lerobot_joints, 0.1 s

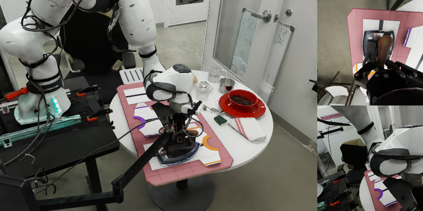R joints -44 44 6 -121 -19 166 -13, 443 -316 107, 1 -1 -100, 14 99 -1, 26. Camera -33 -1011 894, 38 71 -59, 88 -47 0
{"j1.pos": -44.3, "j2.pos": 44.2, "j3.pos": 5.9, "j4.pos": -121.3, "j5.pos": -18.7, "j6.pos": 165.8, "j7.pos": -12.9, "grip.pos": 30}

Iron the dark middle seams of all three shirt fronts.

{"j1.pos": -43.2, "j2.pos": 48.9, "j3.pos": 6.8, "j4.pos": -114.8, "j5.pos": -17.8, "j6.pos": 162.8, "j7.pos": -11.0, "grip.pos": 0}
